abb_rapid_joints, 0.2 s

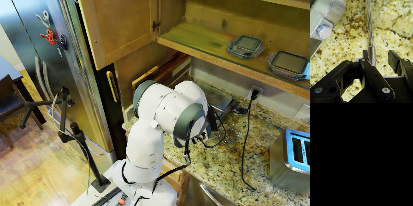R joints 3 7 -8 -150 -51 180 -81, 507 20 100, 39 -6 -92, -74 -62 -27, 34. Camera -203 -220 1051, 55 45 -70, 62 -78 -1
MoveAbsJ [3.4,6.6,-8.2,-149.7,-51.4,179.7,-81.3], vmax, fine, tool0;
g_MoveTo 33.9;

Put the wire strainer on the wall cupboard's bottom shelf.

MoveAbsJ [-4.2,12.8,-1.8,-149.7,-46.6,186.0,-89.9], vmax, fine, tool0;
g_MoveTo 34.0;
